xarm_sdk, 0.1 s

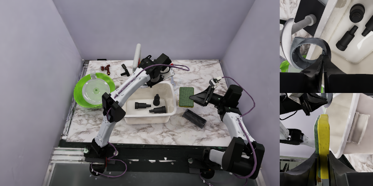R 282 -188 251, 41 91 -8, 23 -19 -95, 13. L 375 46 228, 43 -6 -90, -80 -50 -34, 4. Camera -162 30 974, 53 8 -85, 10 -99 -3
right.set_servo_cartesian([282.0, -187.9, 251.4, -94.5, -16.7, -23.2])
right.set_gripper_position(120)
left.set_servo_cartesian([374.9, 45.5, 227.9, -159.3, -15.2, -63.8])
left.set_gripper_position(33)

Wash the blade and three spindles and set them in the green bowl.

right.set_servo_cartesian([282.0, -187.9, 251.4, -94.5, -16.8, -23.2])
right.set_gripper_position(0)
left.set_servo_cartesian([374.7, 44.9, 226.2, -159.7, -15.0, -63.7])
left.set_gripper_position(0)
